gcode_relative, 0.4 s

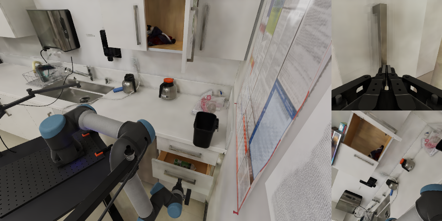R 498 -419 -271, 70 51 -50, -45 -23 -87, 1. Camera 15 -805 770, 55 60 -57, 74 -67 0

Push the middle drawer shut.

G91 G1 X21.5 Y11.1 Z0.0 A0.0 B0.0 C0.0 S0.0
